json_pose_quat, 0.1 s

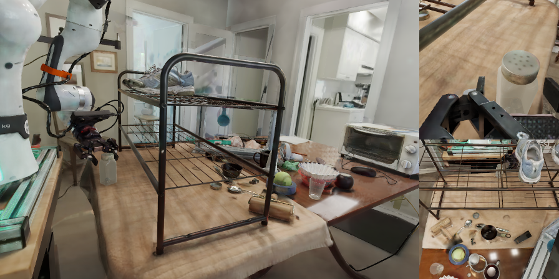R 232 168 82, 40 -80 -45, -89 -45 -1, 72. Camera 201 -661 358, 45 86 -23, 89 -45 7
{"arm": {"position": [0.232, 0.168, 0.082], "rotation": [0.272, 0.723, -0.449, 0.448], "gripper": 0.072}}

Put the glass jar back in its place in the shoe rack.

{"arm": {"position": [0.227, 0.172, 0.078], "rotation": [0.332, 0.667, -0.421, 0.518]}}
